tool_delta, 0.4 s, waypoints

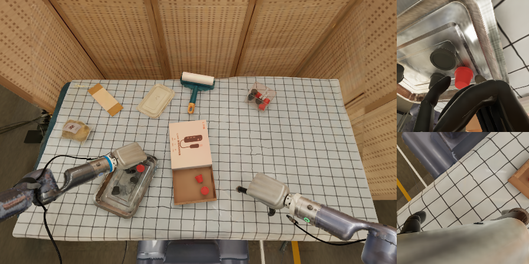R 193 647 9, -13 93 -34, -77 12 63, 106, tips -3 66 143, -4 161 140, -23 81 103, -33 82 79, -50 83 72. L -238 726 138, 21 89 -41, 71 15 68, 36, tips 16 91 120, 37 121 141, 35 78 87, 45 82 70, 57 85 57. Camera 748, 0 93 37, 100 0 0

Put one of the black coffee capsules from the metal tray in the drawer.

R500499501499499499501i500500500l500500500 L492496487501500500508t500500500i500500500
